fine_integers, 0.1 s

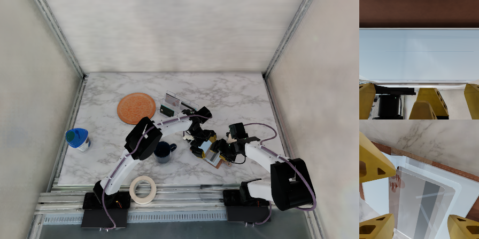R 210 -195 31, 20 43 -88, -38 -79 -47, 49. L 229 -159 30, -38 -52 -76, 80 -59 0, 84. Camera -160 16 970, 51 -3 -86, -2 -100 2
21012,-19548,3108,-25918,5915,-1416,4932,22904,-15935,2997,24009,12079,-8758,8426

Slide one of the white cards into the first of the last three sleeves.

21275,-19398,3440,-25752,5714,-1511,5030,22609,-16258,3080,24070,11958,-8796,7940
